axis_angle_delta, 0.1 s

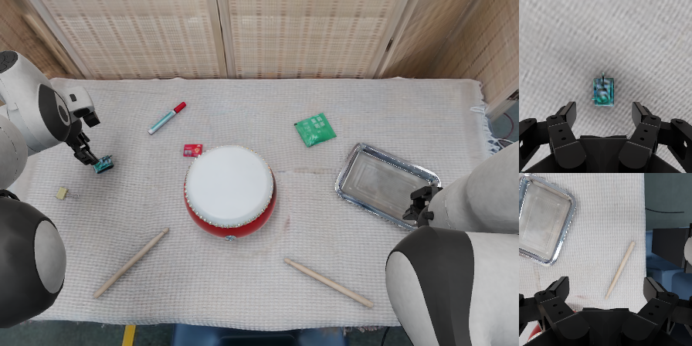R 333 -256 315, 1 -1 -100, -100 2 -1, 85. L 581 466 101, 0 0 -100, -83 -56 0, 64. Camera 210 -13 871, 39 3 -92, 6 -100 -1

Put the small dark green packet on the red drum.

left position: 0.1 0.0 -1.8; rotation: -0.99 -0.07 -0.12 0.2
